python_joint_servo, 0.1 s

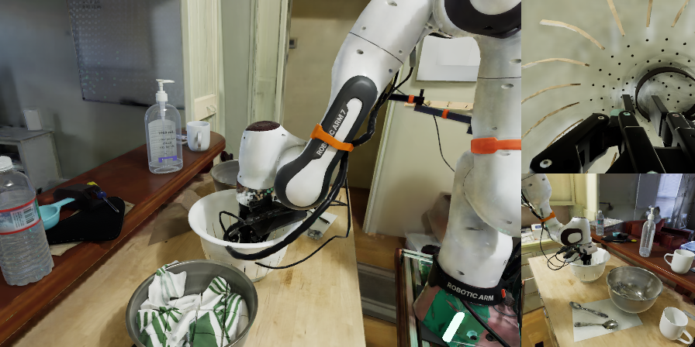R joints 3 8 4 -146 -11 159 47, 470 66 28, 8 -4 -100, 50 87 1, 23. Camera 221 636 511, 34 -86 -38, -92 -39 5
arm.servo_j([0.059, 0.141, 0.074, -2.548, -0.195, 2.767, 0.825])
arm.gripper.move(0.023)

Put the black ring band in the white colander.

arm.servo_j([0.054, 0.049, 0.090, -2.549, -0.149, 2.676, 0.787])
